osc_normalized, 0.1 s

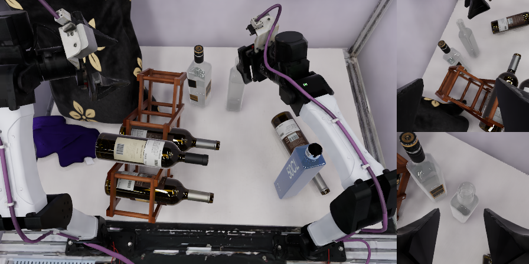R 443 -115 304, 80 45 -40, 51 -86 3, 55. L 304 180 470, 41 -88 -24, -89 -32 -32, 84. Camera -120 -7 981, 45 3 -89, 2 -100 -2

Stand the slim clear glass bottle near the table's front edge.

[0.011, -0.002, -0.007, -0.002, 0.001, -0.008, -0.31, 0.000, 0.000, 0.000, 0.000, 0.000, 0.000, -1.00]
